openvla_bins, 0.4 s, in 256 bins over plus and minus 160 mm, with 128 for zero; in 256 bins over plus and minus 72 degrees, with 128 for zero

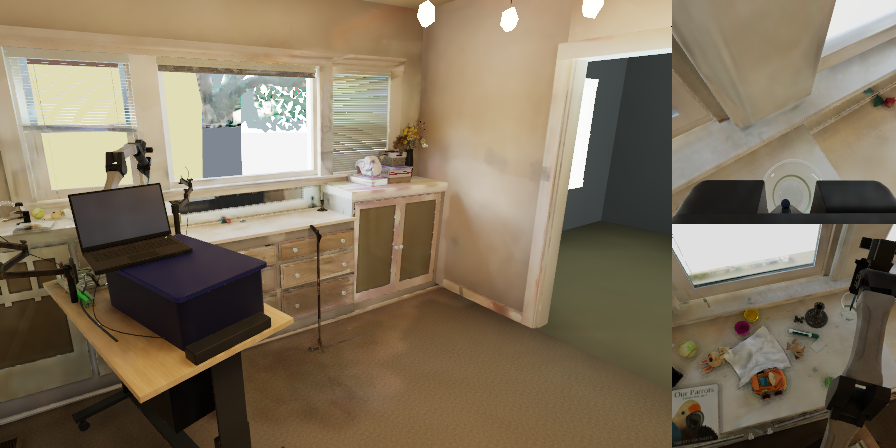R -1224 -311 2624, -2 46 89, 100 0 3, 5. Camera 617, 0 -96 -27

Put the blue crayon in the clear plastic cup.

134 151 164 140 129 129 0
